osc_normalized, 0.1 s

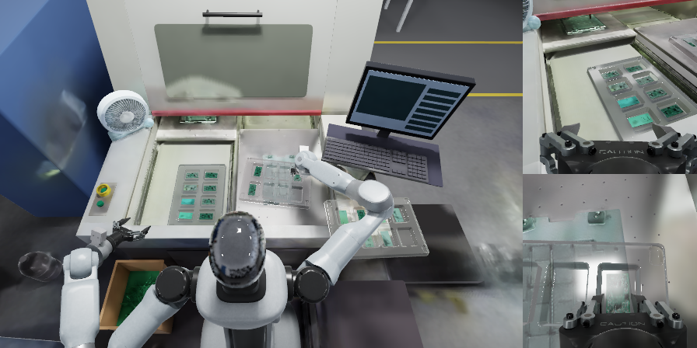R 617 -255 22, 36 -3 -93, -10 -99 -1, 39. L 297 457 148, 76 -28 -59, -36 -93 -3, 101. Camera -192 -49 1239, 56 -1 -83, 0 -100 1

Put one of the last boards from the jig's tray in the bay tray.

[0.000, 0.000, 0.000, -0.005, 0.002, 0.000, 1.00, 0.000, 0.000, 0.000, 0.000, 0.000, 0.000, -1.00]
